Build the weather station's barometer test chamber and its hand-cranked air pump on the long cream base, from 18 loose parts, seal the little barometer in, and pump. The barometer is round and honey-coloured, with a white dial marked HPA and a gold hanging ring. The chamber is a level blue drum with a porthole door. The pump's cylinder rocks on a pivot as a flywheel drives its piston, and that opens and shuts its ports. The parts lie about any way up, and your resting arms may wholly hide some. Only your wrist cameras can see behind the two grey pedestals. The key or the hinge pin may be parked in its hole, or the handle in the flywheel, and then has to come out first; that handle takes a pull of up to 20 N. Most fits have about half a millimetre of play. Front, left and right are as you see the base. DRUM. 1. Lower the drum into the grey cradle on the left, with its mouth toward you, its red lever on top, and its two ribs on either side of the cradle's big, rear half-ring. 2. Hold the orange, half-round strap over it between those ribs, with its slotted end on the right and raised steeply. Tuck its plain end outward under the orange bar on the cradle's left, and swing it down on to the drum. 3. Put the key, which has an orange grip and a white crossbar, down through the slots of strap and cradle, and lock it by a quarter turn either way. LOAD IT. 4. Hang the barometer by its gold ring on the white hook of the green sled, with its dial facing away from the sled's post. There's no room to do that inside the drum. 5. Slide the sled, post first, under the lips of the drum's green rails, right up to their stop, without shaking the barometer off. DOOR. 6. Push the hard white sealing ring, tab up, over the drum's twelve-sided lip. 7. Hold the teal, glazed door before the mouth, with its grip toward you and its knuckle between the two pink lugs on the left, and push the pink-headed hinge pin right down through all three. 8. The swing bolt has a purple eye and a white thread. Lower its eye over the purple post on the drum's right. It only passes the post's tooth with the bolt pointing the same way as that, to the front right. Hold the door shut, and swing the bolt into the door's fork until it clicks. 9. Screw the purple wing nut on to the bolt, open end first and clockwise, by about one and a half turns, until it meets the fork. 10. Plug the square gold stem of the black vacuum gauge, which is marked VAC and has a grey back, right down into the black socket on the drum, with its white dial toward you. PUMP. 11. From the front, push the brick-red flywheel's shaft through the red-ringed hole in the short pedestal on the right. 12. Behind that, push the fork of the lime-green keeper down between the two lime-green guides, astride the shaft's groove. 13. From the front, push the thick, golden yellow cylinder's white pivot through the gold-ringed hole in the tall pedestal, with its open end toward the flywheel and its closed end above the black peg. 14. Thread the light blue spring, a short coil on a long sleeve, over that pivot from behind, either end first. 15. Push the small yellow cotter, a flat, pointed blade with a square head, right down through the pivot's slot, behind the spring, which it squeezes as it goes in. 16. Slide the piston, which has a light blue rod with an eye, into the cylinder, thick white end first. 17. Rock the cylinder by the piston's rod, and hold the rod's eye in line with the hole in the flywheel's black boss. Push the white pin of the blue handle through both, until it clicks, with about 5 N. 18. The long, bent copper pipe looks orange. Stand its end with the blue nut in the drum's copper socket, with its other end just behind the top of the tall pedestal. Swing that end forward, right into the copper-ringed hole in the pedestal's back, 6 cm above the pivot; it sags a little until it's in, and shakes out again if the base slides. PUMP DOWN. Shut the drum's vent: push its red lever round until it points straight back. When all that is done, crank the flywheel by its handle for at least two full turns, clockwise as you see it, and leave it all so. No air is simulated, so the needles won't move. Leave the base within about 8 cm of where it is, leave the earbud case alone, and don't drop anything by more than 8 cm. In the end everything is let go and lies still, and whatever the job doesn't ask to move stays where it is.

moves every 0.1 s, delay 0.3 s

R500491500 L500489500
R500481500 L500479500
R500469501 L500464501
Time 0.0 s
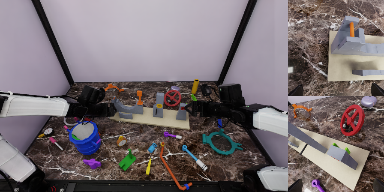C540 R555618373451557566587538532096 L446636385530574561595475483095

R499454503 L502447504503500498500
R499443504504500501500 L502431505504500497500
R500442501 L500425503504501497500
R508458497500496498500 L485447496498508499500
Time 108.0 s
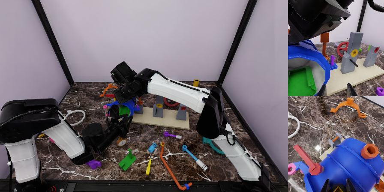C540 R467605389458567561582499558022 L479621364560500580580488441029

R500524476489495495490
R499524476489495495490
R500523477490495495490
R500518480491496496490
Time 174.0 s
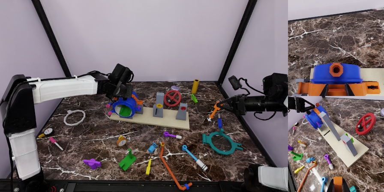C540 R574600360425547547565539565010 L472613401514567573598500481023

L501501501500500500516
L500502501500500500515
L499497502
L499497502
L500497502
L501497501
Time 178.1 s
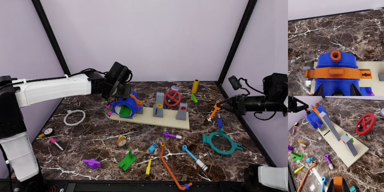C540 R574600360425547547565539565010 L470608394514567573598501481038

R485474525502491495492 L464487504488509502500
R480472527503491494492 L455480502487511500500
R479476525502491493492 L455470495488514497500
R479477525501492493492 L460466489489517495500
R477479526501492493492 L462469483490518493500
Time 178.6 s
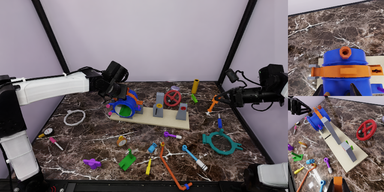C540 R571594367423548542561535571010 L462611396512575565597503478038

R474482526501493493492 L464477480490519492500
R473484524501493494492 L467484477490519491500
R470485523501493494492 L468492472490520490500
R469486524502494494492 L470498467490521488500
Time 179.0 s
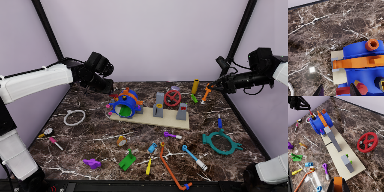C540 R564586376422551536555528578010 L448606395521581555595497468038

R469488522502494494492 L474499466491521487500
R466490521502494495492 L477495464494520484500
R465490520502494495492 L482492464497520482500
R464492518502494495492 L485490463499519482500
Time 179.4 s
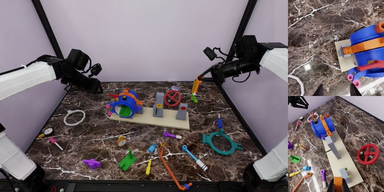C540 R554581385421554531549523584010 L435607390532584543590487458038

R461494516503494495492 L488487464502518480500
R460496514503495495492 L491485465504517479500
R461497513503495495492 L493485465505516479500
R459499512503495496492 L495482467508515478500
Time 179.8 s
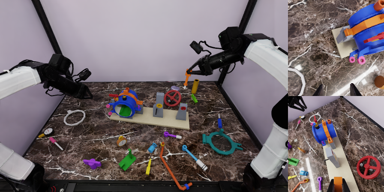C540 R543578392421555526542518589010 L426608383547581536582474449038

R458502511504495496492 L497480468510514478500
R459505508503496496492 L498480469510513478500
R457507506504496497492 L500477471513512478500
R456508506505496497492 L501476472514511478500
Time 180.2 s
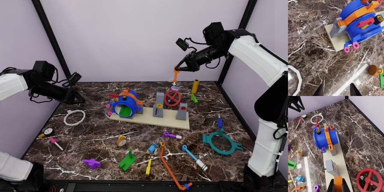C540 R530577396421557522536514592010 L420609375561571534573464442038

R458508506505496498492 L501476473514510479500
R457510508507496499492 L502474476516509480500
R457513508507497500492 L502473478516508480500
R459514507508497500492 L503475479515507481500
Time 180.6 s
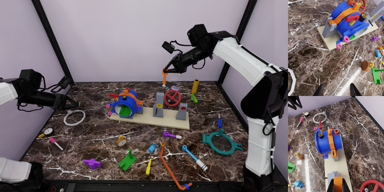C540 R515582397421559517529511595010 L416607368573557537564459435038

R459517506508497500492 L504476484512506485500
R460522505508497500492 L507478489510505488500
R462524504507498500492 L508480491507505490500
R466527502506499500492 L507483492505504491500
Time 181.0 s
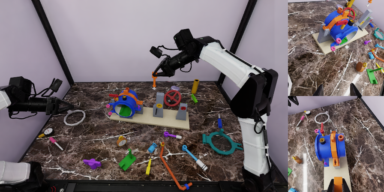C540 R505586397421559515524508597010 L415605365579546540559459430038

R470526502505499501492 L506484494505503492500
R474523502505500501492 L505485494504503493500
R478518504505500501492 L504486494503503493500
R483511504505501501492 L504489496502502494500
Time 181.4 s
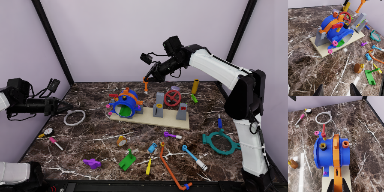C540 R495594396420559513520505598010 L416603364581543540557460428038

R487511504504501501492 L503493497501502495500
R491512503503501501492 L503495498500501497500
R492513503 L501497498
R492512502 L500499499
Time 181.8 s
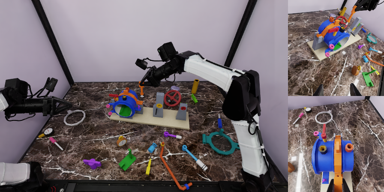C540 R491599396420558514519502598010 L417600363584537539553459426038

R492509502503501501492
R492509501
R492508500
R493505500
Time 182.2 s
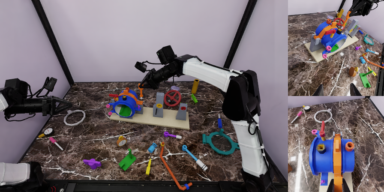C540 R490602396420558514519503598010 L417600363585536539552458426038

R493502500
R494499501503501500492
R494499501
R495499500
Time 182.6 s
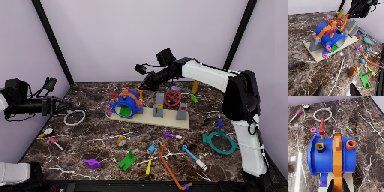C540 R490604396420558514519503598010 L417600362585536539552458426038

R495499500
R495498500
R497499500
hold
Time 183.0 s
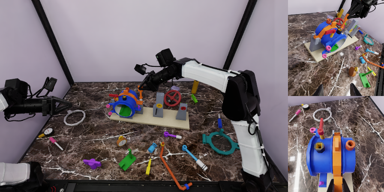C540 R489604396420558515519502598010 L417600362585536539552458426038

hold
hold
hold
hold
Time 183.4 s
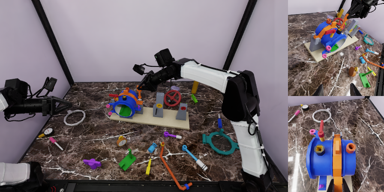C540 R488604396420558516520500598010 L417600362585536539552458426038

hold
R501498500
R501498500
R501498500
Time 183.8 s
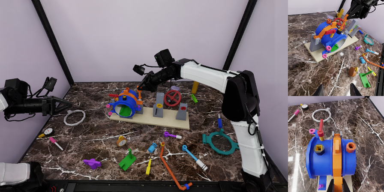C540 R488605396420558516520500598010 L417600363585536539552458426038

R500498500
R501500501
R501501502501499501492
R501504502
R501506501500499501492
R500504500
hold
R499498500
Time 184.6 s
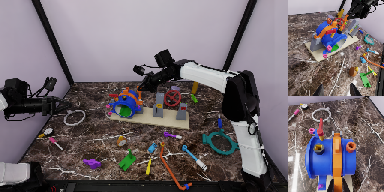C540 R488606396420558516520501598010 L417600363584537539552458426038

R499498500
hold
hold
hold
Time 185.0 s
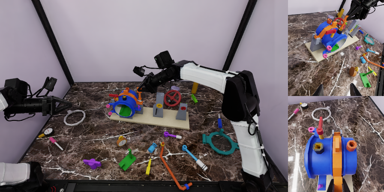C540 R488607396420558516520500598010 L417600363584537539552458426038

hold
hold
hold
hold
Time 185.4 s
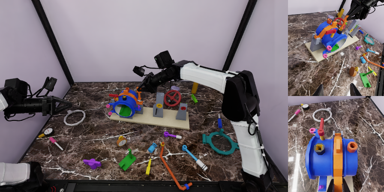C540 R488606396419557515519501598010 L417600363584537539552458426038

R501502501
R502503502
R502503502
R502503502
R501502501
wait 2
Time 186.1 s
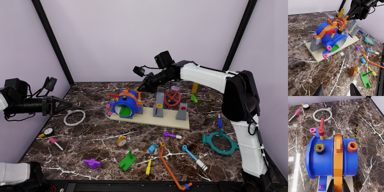C540 R488606396419557515518500598010 L417600363584537539552458426038

hold
R499502499
R498503498
R498503498
R498501499
R498498499
R498498499
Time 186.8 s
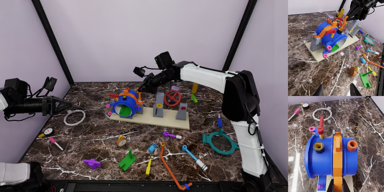C540 R488608396420558515518501598010 L417600363584537539552458426038

R498498499
R498498499
R498498499
R499498500
hold
R500498501
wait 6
R500501501
R500504501
R500505501
R500505501
R501506500
R501507499
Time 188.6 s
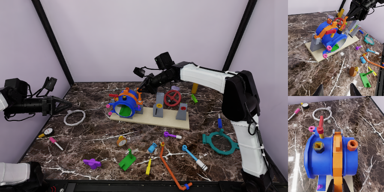C540 R488608397419557515518500598010 L417600363584537539552458426038

R501507499
R501507499
R501507499
R502507499
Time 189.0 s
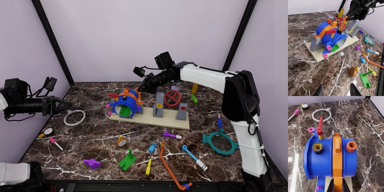C540 R488607397419556515518499598010 L417600363584537539552458426038

R501507499
R501506499
R501506499
R501506499
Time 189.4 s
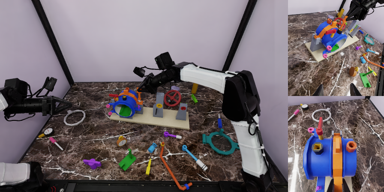C540 R488607397419556516519499598010 L417600363584537539552458426038

R501506499
R501506499
R501506499
R501506499
R501506499
R501505499
R501505500
R501505500
R502505499498500498492
R502504497498500497492
R501502497498500498492
R501499498
R502498499
R502496499
R501496499
R500493499
R499492500
R500492500
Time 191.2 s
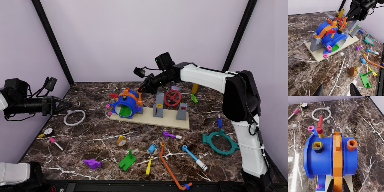C540 R489609396420558515519501598010 L417600363584537539553458426038

R500491500
R500491500
R499492500
R500492500
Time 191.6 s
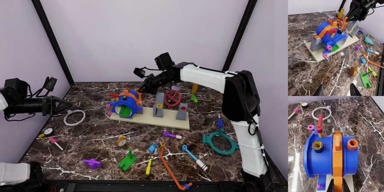C540 R489609396420558515519501598010 L417600363584537539553458426038

R500492500
R500494500
R499495500
R500496500
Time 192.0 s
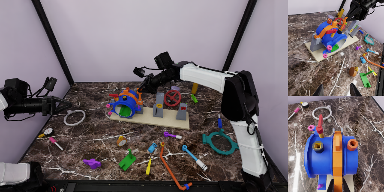C540 R488608396420558514519502598010 L417600363584537539553458426038

R500496500
R500496500
R499496500
R500496500
R500496500
R500496500
R499496500
R499496500
R500496500
R500496500502499501492
R500496500
R499496500
R499496500
R499496500
R499496500
R499496500
R499496500
R500496500
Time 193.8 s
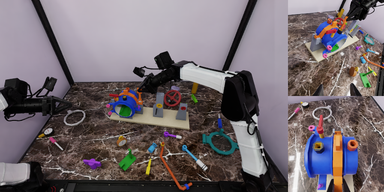C540 R488608396420559514518501598010 L417600363584537539553458426038

R500497500
R499497500
R499497500
R499497500
R500497500
R499498500
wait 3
R499502501
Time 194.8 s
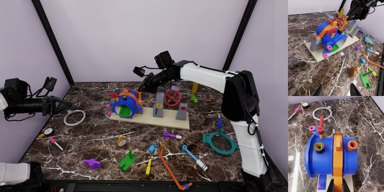C540 R488607396420558515518500598010 L417600363584537539553458426038

R500503501
R500503501
R500503500
R500504499
R500504499
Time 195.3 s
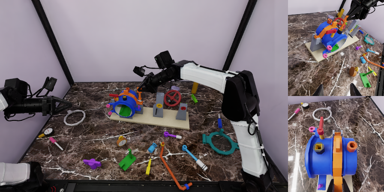C540 R488606396420558515518500598010 L417600363584537539553458426038

R500504499
R500504499
R500503500
R500502500
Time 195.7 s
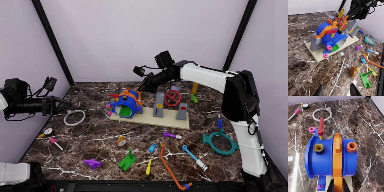C540 R488607396420557515518500598010 L417600363584537539553458426038

hold
hold
R501502501
R502503502
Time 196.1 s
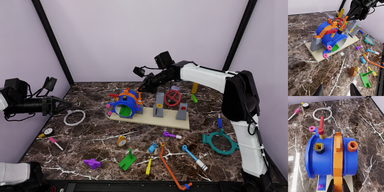C540 R488607396419557514517500598010 L417600363584537539553458426038

R501503502
R500503501
R500503501
R500503501
R500503501
R500503501
R500503501
R500503501
R500503501
R500503501
R500503501
R500503501
R500503501
R500503502500501500492
R500504503
R500505502
R501507501
R502509501
R502510500498501498492
R504510500498502498492
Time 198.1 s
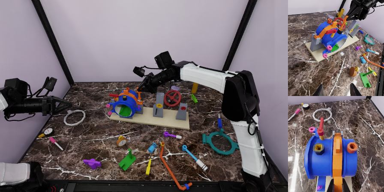C540 R488607397419556515517499598010 L417600363584537539553458426038

R505510500497502497492
R504510498497502497492
R503510496497502496492
R502510496497502496492
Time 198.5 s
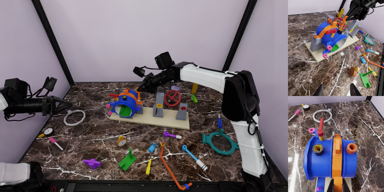C540 R487607397418555515517498599010 L417600363584537539553458426038

R500510496497502496492
R502510499497502497492
R504509502497503497492
R506510502497503497492
R504510499497502497492
R504510499497502497492
R504510499497502497492
R504510499497502497492
R504510499497502497492
R504510499497502496492
R504509499497502496492
R504509499497502496492
R503509499497502496492
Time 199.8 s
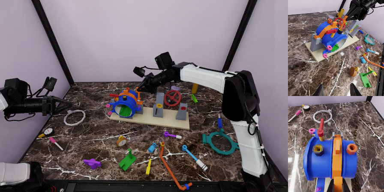C540 R487607397418555515517499599010 L417600363584537539553458426038

R503509499497502497492
R503508498497502497492
R503508498497501497492
R503508498498501497492
R503507499498501497492
R502507499498501497492
R502507499498501497492
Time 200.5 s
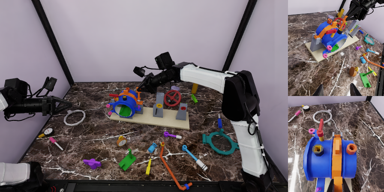C540 R487607397418555515517499599010 L417600363584537539553458426038

R502507499499501498492
R503507499499501498492
R503507499
R503507499
R502506499
R502506499
R502506499
R502506499
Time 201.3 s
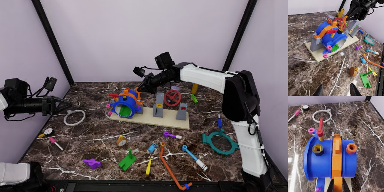C540 R488607397418555515518499598010 L417600363584537539553458426038

R501506499
R501506499
R501506499
R501506499
R501506499
R502506499498500498492
R502506498497500497492
R502504498497500497492
R503503498497500497492
R502501498497500498492
R500499498
R499498498
R497496497
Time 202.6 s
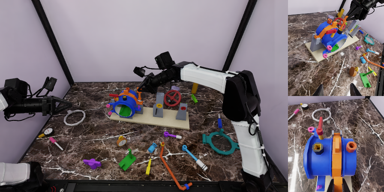C540 R488607397419557516519499598010 L417600363584537539553458426038

R496496498
R496494499
R496494499
R496494499
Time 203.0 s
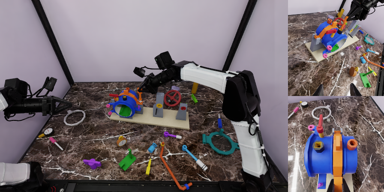C540 R489608396421559516519500598010 L417600363584537539553458426038

R496494499499498502492
R496494499499498502492
R497494499500498502492
R497495499500498503492
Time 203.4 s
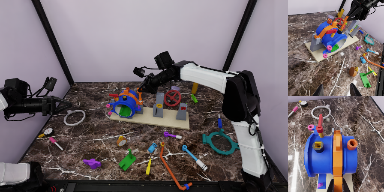C540 R489608396421559516520500598010 L417600363584537539553458426038

R497495499500498503492
R498495500
R498495500
R498495500
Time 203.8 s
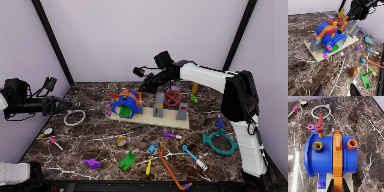C540 R489608396421560515519500598010 L417600363584537539553458426038

R498495500
R498496500
R498496500
R497496500
R497496500
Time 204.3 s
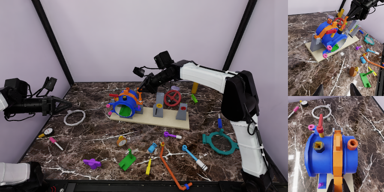C540 R489608396421560515519501598010 L417600363584537539553458426038

R498496500
R498497500
R498497500
R498497499
R498497500
R498497500
R498497500
R498497500
R498497500
R499497500
R499497501
R499496501
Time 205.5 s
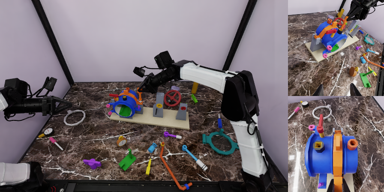C540 R489608396421559514519502598010 L417600363584537539553458426038

R499496502502500502492
R499496502
R499496502
R498496501
R498496501
R498496501
R499496502
R499496502
R499496502
R499496501
R500496501
R500496502
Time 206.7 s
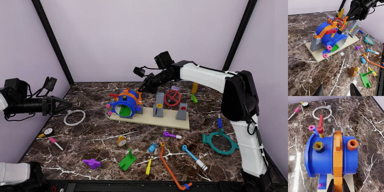C540 R489608396420559514519502598010 L417600363584537539553458426038

R501496502
R500496501
R500496501
R502496503
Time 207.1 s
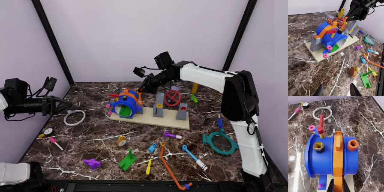C540 R489608396420558514519502598010 L417600363584537539553458426038

R504496505
R503496505
R502496503
R502496503
R502496503
R502496503
R502496503
R501496503
R501496502
R501496502
R501496502
R500496501
R499498500
hold
R499502498
R499502498
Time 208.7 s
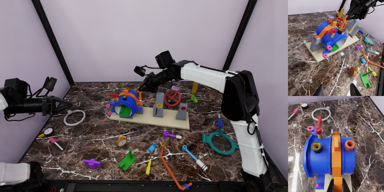C540 R489606398420557515519500598010 L417600363584537539553458426038

R499502498
hold
hold
R499501498
